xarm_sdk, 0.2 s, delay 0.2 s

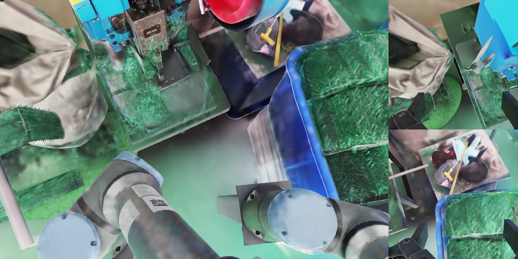R 368 -456 462, 47 0 -88, 1 -100 0, 88. L 375 293 471, 48 0 -88, 2 -100 1, 88. Camera 67 9 791, 25 -7 -97, -10 -99 5
right.set_servo_cartesian([367.6, -455.6, 461.5, 179.8, -28.0, 0.7])
right.set_gripper_position(850)
left.set_servo_cartesian([374.8, 293.5, 471.1, 179.5, -28.4, 1.3])
left.set_gripper_position(850)

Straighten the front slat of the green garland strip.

right.set_servo_cartesian([353.0, -421.7, 441.0, 179.6, -26.3, 2.4])
right.set_gripper_position(443)
left.set_servo_cartesian([372.1, 302.8, 436.4, 182.8, -25.0, -5.2])
